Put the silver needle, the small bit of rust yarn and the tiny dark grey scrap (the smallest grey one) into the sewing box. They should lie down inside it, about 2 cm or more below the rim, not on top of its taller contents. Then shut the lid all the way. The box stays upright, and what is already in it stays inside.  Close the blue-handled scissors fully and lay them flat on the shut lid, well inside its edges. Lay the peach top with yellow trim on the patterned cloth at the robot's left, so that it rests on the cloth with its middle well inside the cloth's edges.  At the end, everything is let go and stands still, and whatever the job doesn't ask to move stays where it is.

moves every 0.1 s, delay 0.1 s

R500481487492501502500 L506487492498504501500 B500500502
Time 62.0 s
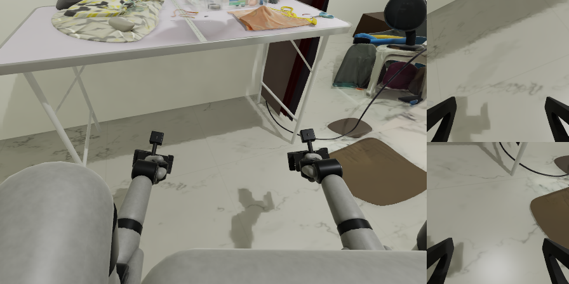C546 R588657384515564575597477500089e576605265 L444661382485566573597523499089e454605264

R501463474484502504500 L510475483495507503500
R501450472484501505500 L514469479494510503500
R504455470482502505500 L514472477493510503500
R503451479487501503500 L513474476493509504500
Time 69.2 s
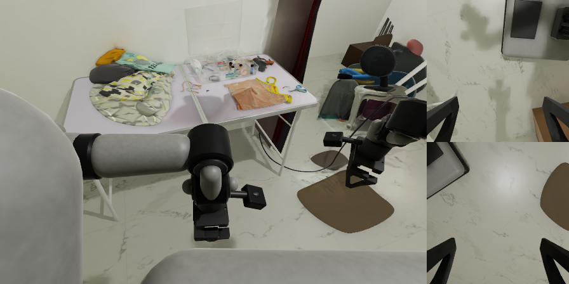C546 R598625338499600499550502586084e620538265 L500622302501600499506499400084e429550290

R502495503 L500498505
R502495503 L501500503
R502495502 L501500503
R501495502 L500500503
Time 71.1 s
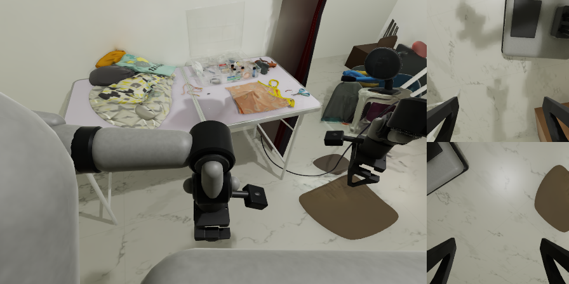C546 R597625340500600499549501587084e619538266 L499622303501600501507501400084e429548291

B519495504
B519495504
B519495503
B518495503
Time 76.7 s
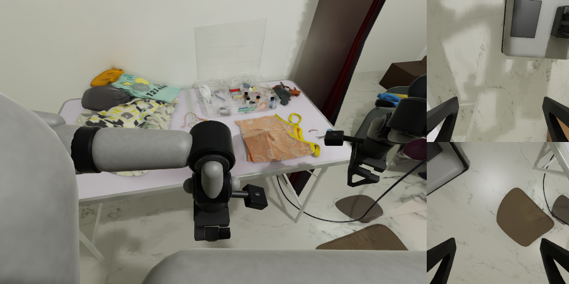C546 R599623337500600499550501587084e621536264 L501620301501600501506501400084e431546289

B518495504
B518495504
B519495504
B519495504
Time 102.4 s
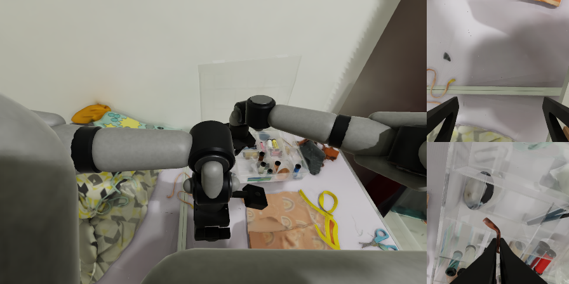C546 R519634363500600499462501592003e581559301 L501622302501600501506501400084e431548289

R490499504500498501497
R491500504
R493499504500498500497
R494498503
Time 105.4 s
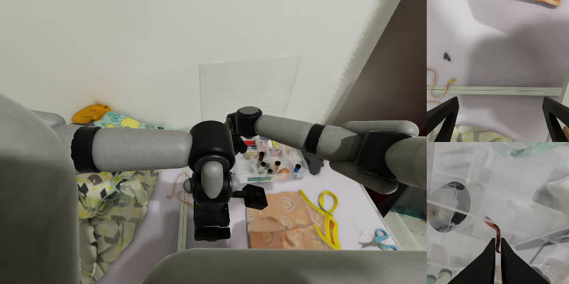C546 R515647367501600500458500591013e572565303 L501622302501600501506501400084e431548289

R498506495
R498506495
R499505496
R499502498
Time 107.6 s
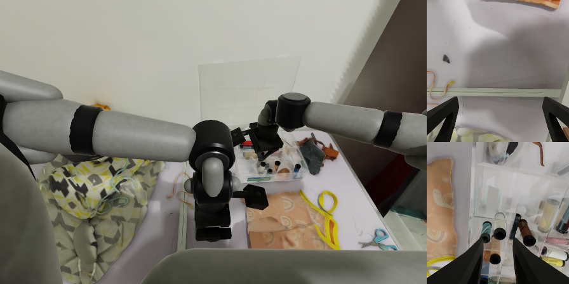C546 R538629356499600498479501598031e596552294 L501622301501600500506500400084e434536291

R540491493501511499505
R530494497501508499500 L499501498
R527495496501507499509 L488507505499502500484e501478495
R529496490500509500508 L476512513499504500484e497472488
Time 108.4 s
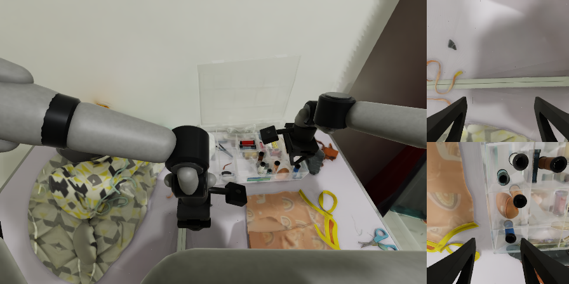C546 R560626351499600500501500600048e609545283 L492628307502600500499500400060e432525286

R537497488500510499505 L467514517500505501493
R530499492499508499500 L478506512
R527499491499508500509 L480507510500502501484
R528496490500509500508 L475511513499505500484
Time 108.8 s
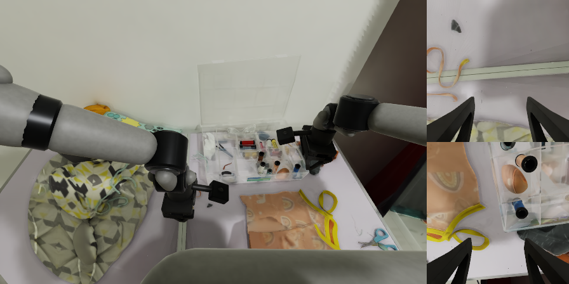C546 R571625348499600500511500599056e613542277 L483633313502600500494500400043e431522283

R538496488499510499505 L466515516499505501493
R528498492499507499500 L477508510
R526498491499507499509 L483508508500502501491
R529498489500509500508 L482513508499503500491
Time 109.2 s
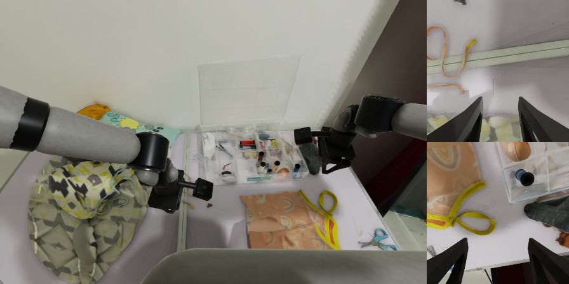C546 R582624345500600500521500598064e616538272 L475637319501600501489501401031e430522282

R538497488500511500505 L475517509499503501495
R527497491499507499500 L485511502
R524498491499506500509 L490511500
R528497490499508501508 L490515503
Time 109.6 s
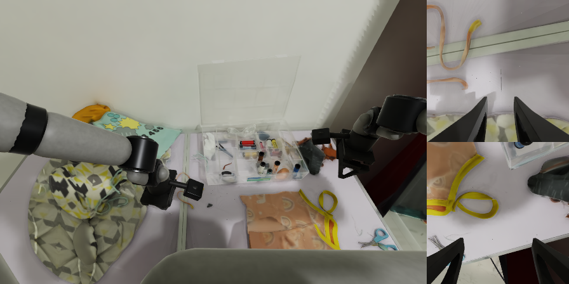C546 R592624342500600500531500595069e618535267 L468642322500600501487501401026e430524283

R536497488500510499505 L487518504
R528497492500507498500 L495511502
R519498493499505500509 L499506501
R517498494499505501508 L500503502
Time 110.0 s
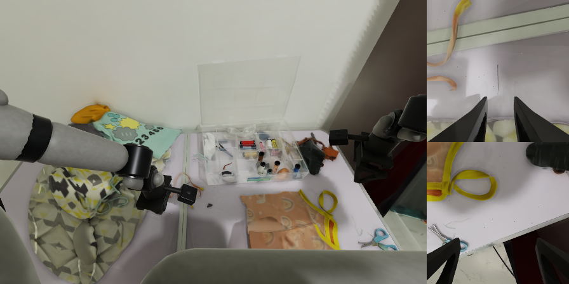C546 R602623339500600500540500592077e620531263 L464649321499600498488498401026e430528284

R518498493500505500505 L499503502
R518498494500504499500 L500502502
R513497495500503500500 L500501503
R511497497500503500500 L501500504
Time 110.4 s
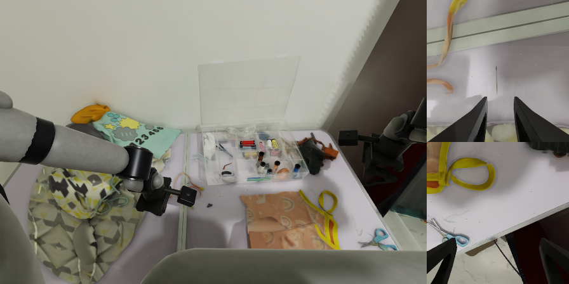C546 R608623337499600500545500589083e620530261 L464651321499600498487498401026e430529284

R510498497500503500500 L501499504
R509498497500503500500 L501499503
R509498496 L500500503
R510498497499503500500 L500500503
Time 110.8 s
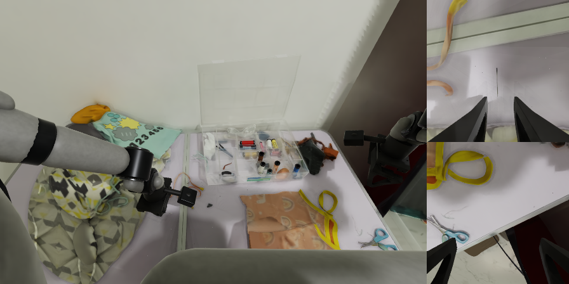C546 R611622336499600500547500588083e620529260 L464651321499600498487498401026e430529284

R507498498 L501499503
R503498498 L501498503
R501499498 L501497504
R501499498 L500497504
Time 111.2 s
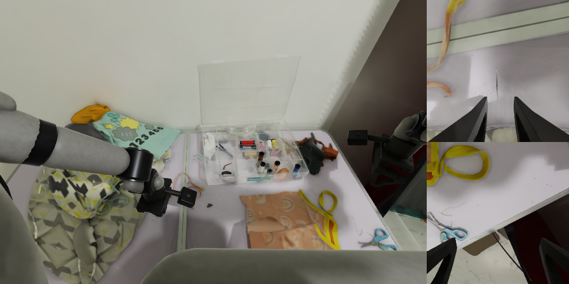C546 R612622336500600500548500588083e620528260 L464652321499600498487498401026e430530285

R501499498 L500498504
R501498498 L500498503
R501499498 L500498501
R501499498 L500498501
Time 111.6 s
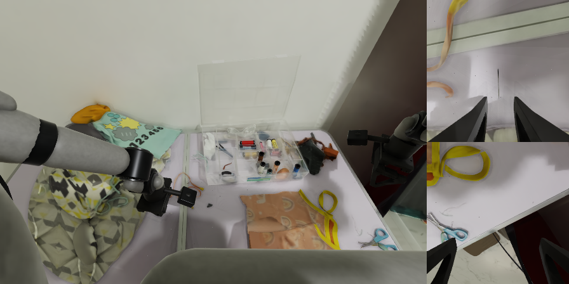C546 R612622336499600500549500587083e620528260 L464652322500600498487498401026e430530285

hold
hold
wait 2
L503502499500500500491
L506504499500500500491
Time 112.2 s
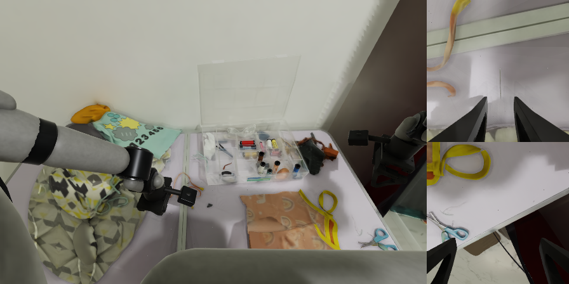C546 R613622336499600500549501587083e620528260 L464652322500600499487499401024e430530285

L507505499500500500495
L504505499
L500505500
L499505500
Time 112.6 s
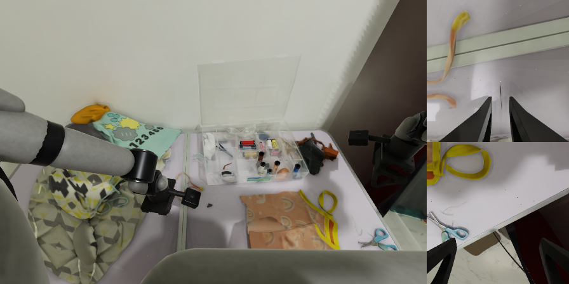C546 R613622336499600500549501587083e620528260 L466653322501600499485499401017e431531286

L499506499
L499506500
L499503501
L499502501
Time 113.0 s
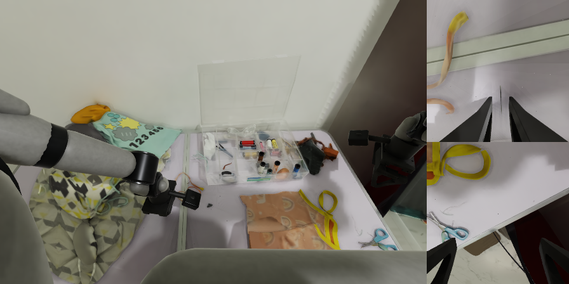C546 R613622336499600500549501587083e620528260 L467655322501600499486499401016e431533286

L498502500
L498502500
L498502500
L498502500
L498502500
L498502500
L498502500500499501484
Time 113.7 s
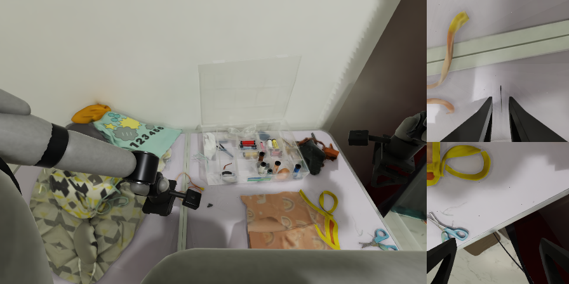C546 R613622336499600500549501587083e620528260 L467655322501600499486499401016e431533287

L498502500500499501484
L497502497
L498502496
L498502497
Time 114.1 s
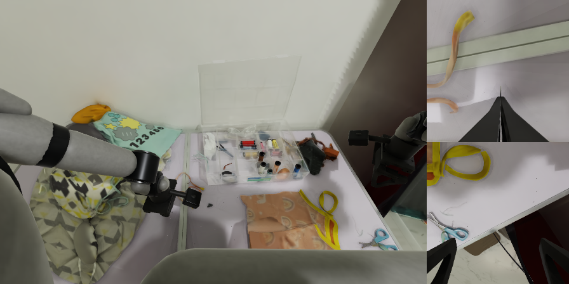C546 R613622336499600500549501587083e620528260 L467655323501600500486500401000e431532287

L498502497
L498502497
L498502497
L498502496
L498502496
L498502497
L498502497
L498502496
L498502497
L498499497
L498497497
L498490498
L498485499
L498477500
L496474497
L496483497
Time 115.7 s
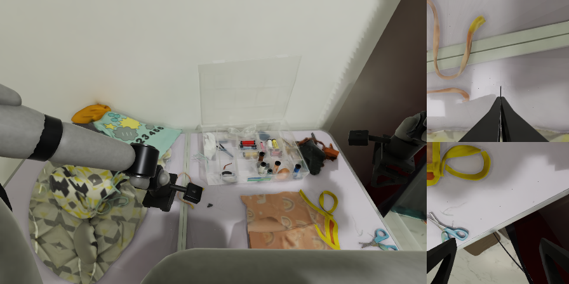C546 R613622336499600500549501587083e620528260 L468648324501600501485501401000e431529285

L497494497
L497500495
L498500495
L498500494
L498500494
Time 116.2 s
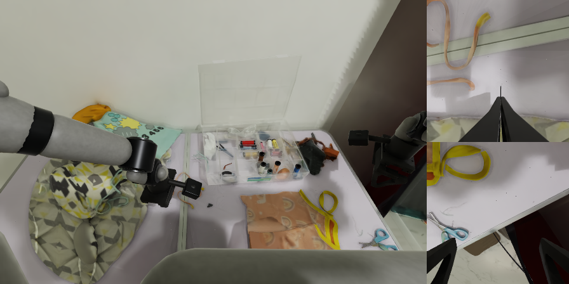C546 R613622336499600500549501587083e620528260 L467645325500600502485502401000e431526284

L498500496
hold
hold
hold
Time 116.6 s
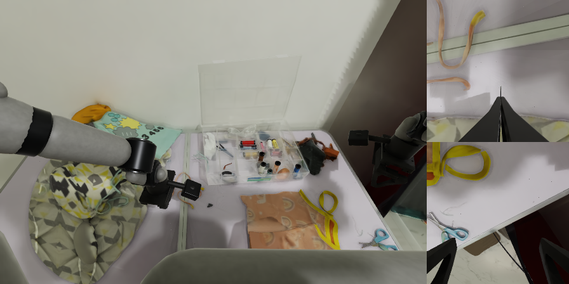C546 R613622336499600500549501587083e620528260 L467645324500600501486501401000e431525284

L513484511500501500500
L525468523500502500500
L532469532502504499500
L534477534503505499500
L529488525500503500500
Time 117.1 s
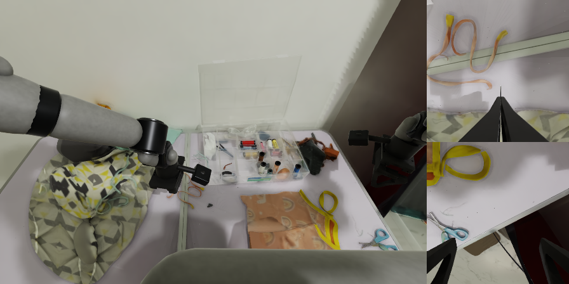C546 R613622336499600500549501587083e620528260 L477635332501600500482500402000e434522287

L516493516
L519495520501502499500
L524499524501503500500
L532498529501503499500
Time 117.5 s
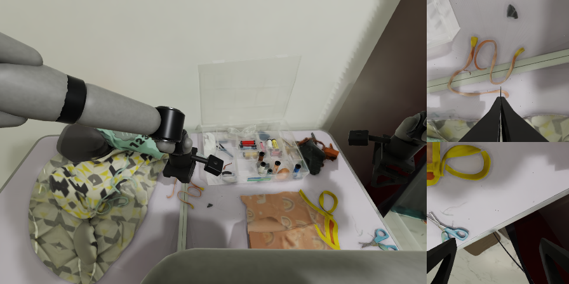C546 R613622336499600500549501587083e620528260 L483635339500600499481499402000e440524292

L524498518501503499500
L520499518
L524499524501503500500
L530498530501504500500
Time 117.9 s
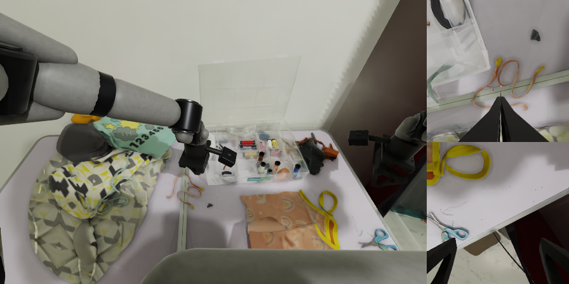C546 R613622336499600500549501587083e620528260 L491635346499600499479498402000e446527297

L526498518501504499500
L525499516501503498500e513511509
L526500522501503499500e517514511
L528498527501503499500
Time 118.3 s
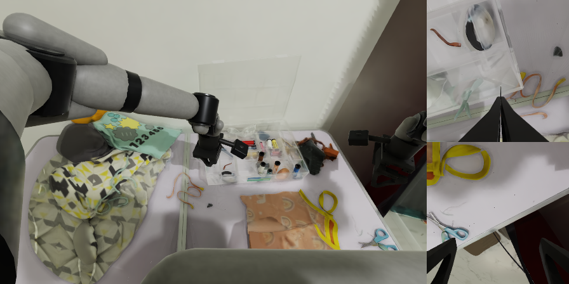C546 R613622336499600500549501587083e620528260 L500635354499600499476499403000e453531302

L526498517501504499500
L522499513501503499500
L518499514
L518498515501503499500
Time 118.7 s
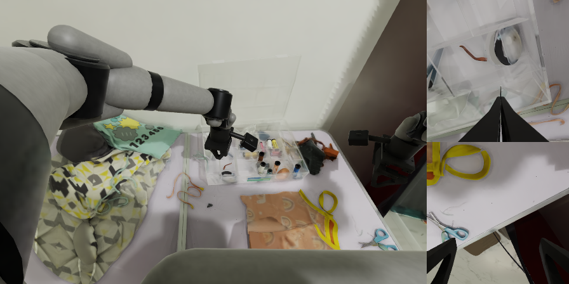C546 R613622336499600500549501587083e620528260 L507635359499600499474499404000e459534304

L517497512501503498500
L514498509
L510498508
L510498508500502500500
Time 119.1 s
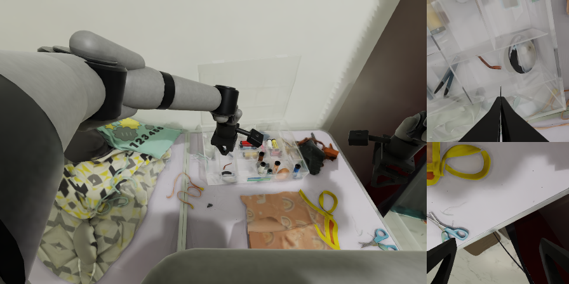C546 R613622336499600500549501587083e620528260 L511635363500600499472499404000e463536306

L511498508
L512498508
L511498507501502498500
L507498505
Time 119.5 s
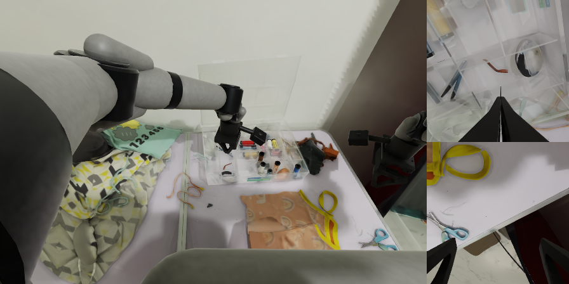C546 R613622336499600500549501587083e620528260 L514635365500600499471499404000e466537307

L504498504
L504498504
L504497503
L505497503
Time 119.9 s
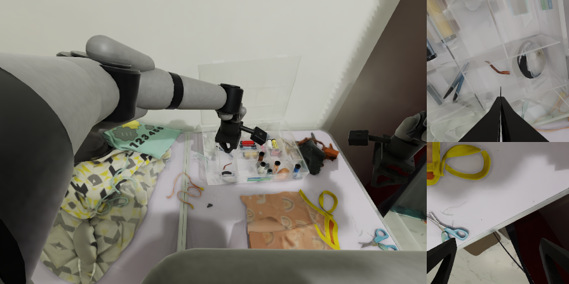C546 R613622336499600500549501587083e620528260 L514635366500600499471499404000e466537307

L504497503
L503498502
hold
hold
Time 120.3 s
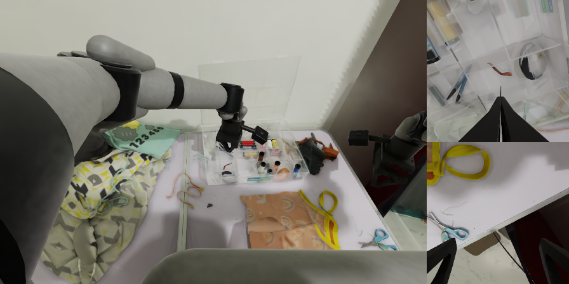C546 R613622336499600500549501587083e620528260 L515635366501600500470500405000e467538307

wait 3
L498510504
L497519506501501501500
L497517502
L501515499
L501514500
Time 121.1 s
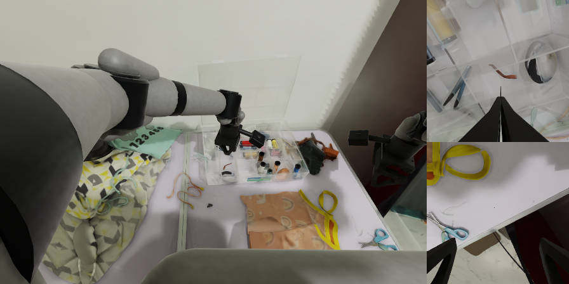C546 R613622336499600500549501587083e620528260 L514641368500600500469500405000e468542307

L499514500
L500508499
L501505500
L501505501
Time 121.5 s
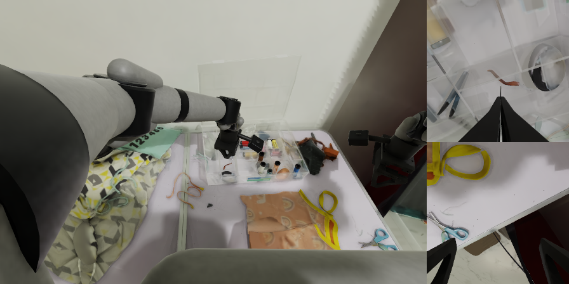C546 R613622336499600500549501587083e620528260 L514645368499600499469499405000e470545307

L501507500
L501508500
L501507500
L501506500
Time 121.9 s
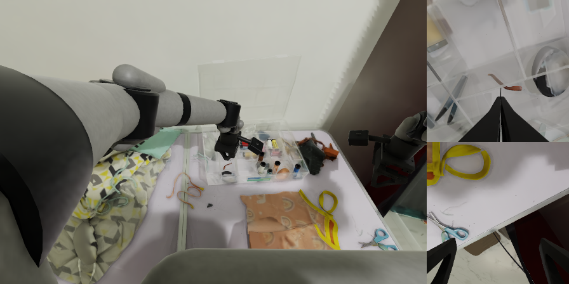C546 R613622336499600500549501587083e620528260 L514648368499600499469499405000e471546307

L500503500500500500514
L500500501500500500514
L500499501500500500511
hold
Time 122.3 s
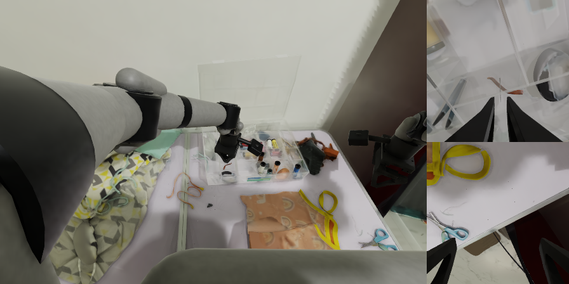C546 R613622336499600500549501587083e620528260 L514649368499600500469499405013e471547307

hold
hold
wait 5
L501481499
L501464498
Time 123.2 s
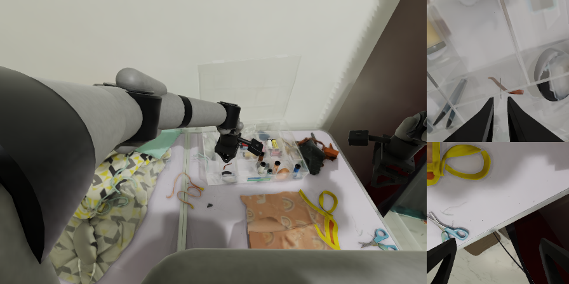C546 R613622336499600500549501587083e620528260 L515648368500600500469500405013e470545307

L498453496
L490455494
L483476481500491501500
L481492473500484501500
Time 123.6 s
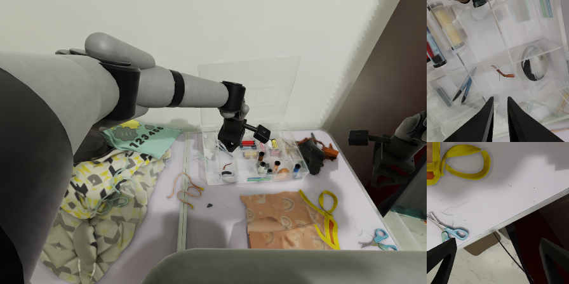C546 R613622336499600500549501587083e620528260 L516632365502600501470501405013e465536306

L480506467499483501506
L480510466499484501506
L484509475499488501500
L484510473499488501500
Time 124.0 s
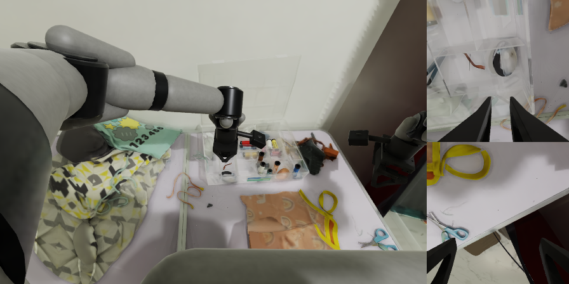C546 R613622336499600500549501587083e620528260 L510633354502600501491501400018e457535304

L483510469500486501500
L487509472498489501500
L486509475498487500507e480519493
L486508473500484500507e476527490
